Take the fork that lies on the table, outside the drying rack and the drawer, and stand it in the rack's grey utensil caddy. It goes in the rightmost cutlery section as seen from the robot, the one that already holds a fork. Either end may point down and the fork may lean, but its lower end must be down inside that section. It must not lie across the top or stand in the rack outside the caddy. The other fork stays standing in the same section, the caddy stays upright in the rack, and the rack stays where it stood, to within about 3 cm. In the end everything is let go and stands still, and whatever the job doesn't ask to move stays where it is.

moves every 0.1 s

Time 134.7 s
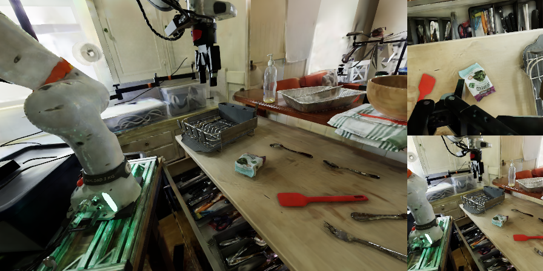C526 R500524384496600498467500594085e388441350

R510506491500503498460
R521513482500506497460
R530519473499510495460
R536523467499512495461
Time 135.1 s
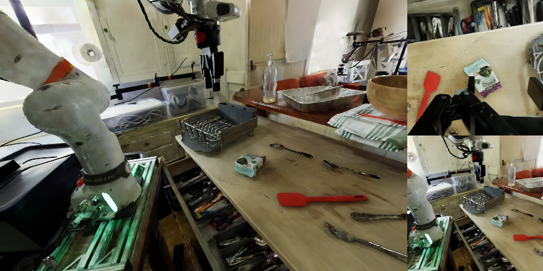C526 R505527381500600499472501596058e390440351

R538524466498512495470
R538524466498512495479
R538523467498512495489
R538523467499512494500
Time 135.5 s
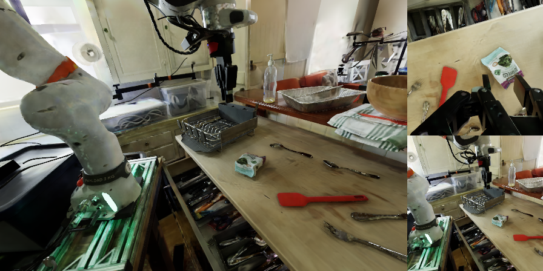C526 R515533371505600498483503598032e396438353

R539523467499512494500
R538523466498512494500
R538523466498512495500
R538523467498512495500
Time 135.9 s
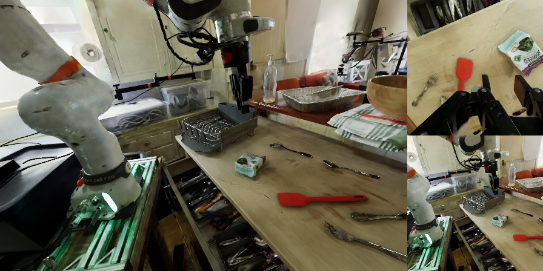C526 R525540362511599497494504600032e404437354

R539523467498512495500
R540522466498512495500
R542521466499512495500
R543521466499512495500
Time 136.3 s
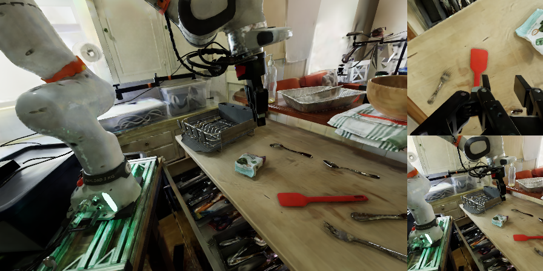C526 R533546355516599495504505600032e412436355

R544522466498512495500
R544523466498512495500
R543524467498512495500
R543526467499512494500
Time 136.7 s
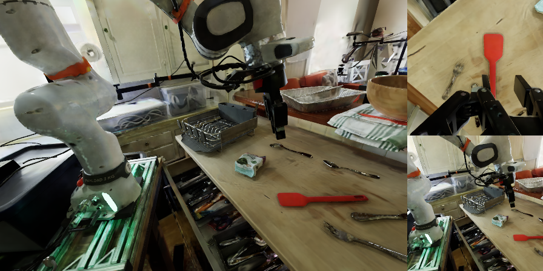C526 R544553345521597492517505598032e425437354

R542527467499512494500
R542528467499512494500
R541530467498512495500
R541531468498512495500
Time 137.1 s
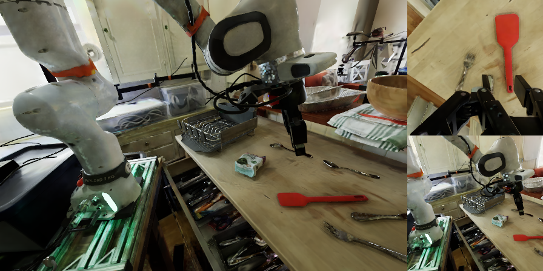C526 R553561336525596489528504596032e437439352

R540533469498512494500
R540535470499512494500
R539536470499512494500
R537538471499512494500
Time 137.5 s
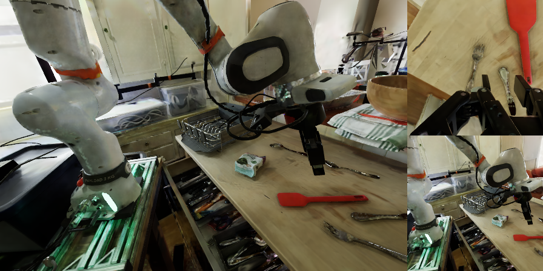C526 R562570329529595485540502592032e449444350

R536539472498512494500
R535541474498511494500
R534542478498510494500
R533544480499508495500
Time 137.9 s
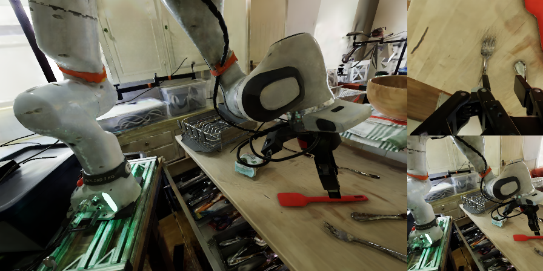C526 R568580322532593481549501587032e460450348

R531542482498507496500
R527532485498505497500
R524527487498503497500
R522523489498501498500
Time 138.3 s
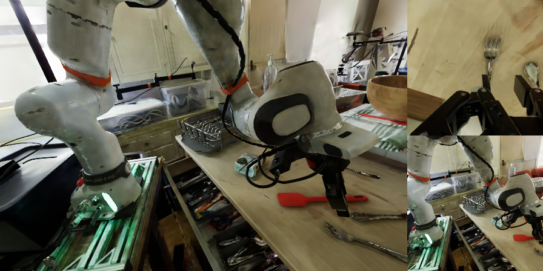C526 R573592318533592480553500585032e471458348

R519520489
R517518490
R516515490
R515513491
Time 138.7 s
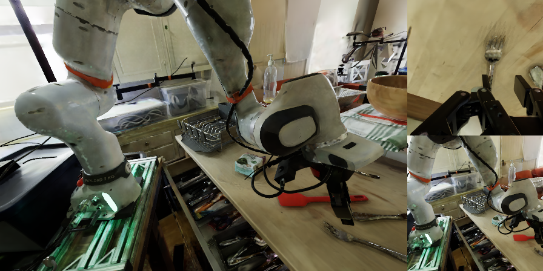C526 R576597317532592479553501585032e475462348

R514511491
R513511491
R512510490
R511510490
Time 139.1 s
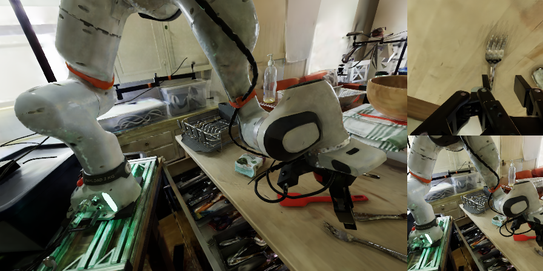C526 R577600316532592478553501585032e477465348

R510508492
R509505493
R509503494
R508501495
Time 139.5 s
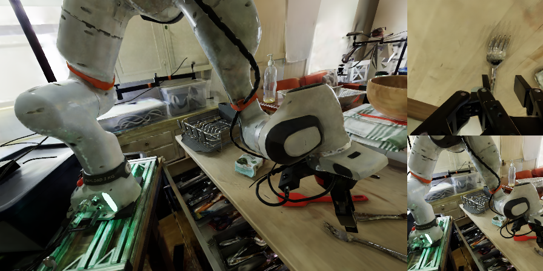C526 R578601315533592478553501585032e478466348

R508501495
R507501495
R506502495
R504502496
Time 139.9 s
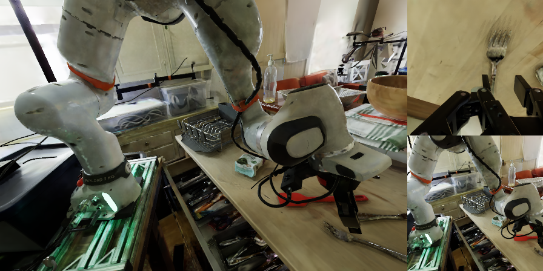C526 R579601314533592478553501585032e478466347

R503502498
hold
hold
hold
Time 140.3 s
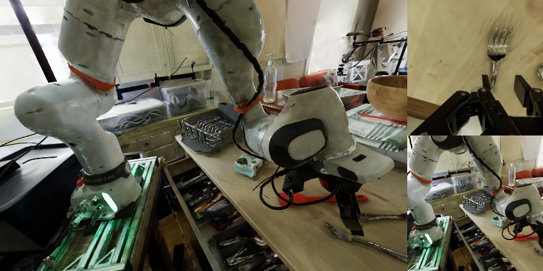C526 R580602314534592478554500584032e479468347

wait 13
R500501500
R501504498
R502506497
R503508496
R504511495
R505512494
R507513493500501499500
R508513492
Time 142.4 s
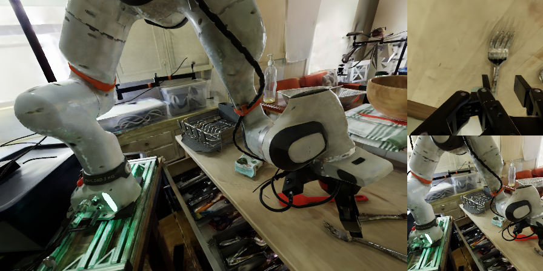C526 R580604314533592478554501584032e480468347

R508513492
R509513492
R509513492
R509513492
